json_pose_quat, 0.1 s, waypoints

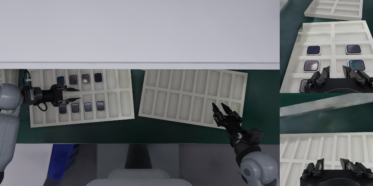R 290 -326 144, 63 13 -77, -2 -98 -18, 41. L 336 268 63, 8 -70 -71, -99 -11 -1, 33. Camera 293 6 1058, 5 -1 -100, 0 -100 1
{"right": {"position": [0.290, -0.326, 0.144], "rotation": [0.083, -0.940, 0.039, -0.329], "gripper": 0.041}, "left": {"position": [0.336, 0.268, 0.063], "rotation": [0.254, 0.687, -0.617, 0.288], "gripper": 0.033}}

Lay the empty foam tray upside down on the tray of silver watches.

{"right": {"position": [0.285, -0.300, 0.129], "rotation": [0.073, -0.931, 0.066, -0.352], "gripper": 0.040}, "left": {"position": [0.339, 0.264, 0.059], "rotation": [0.257, 0.683, -0.622, 0.285], "gripper": 0.032}}
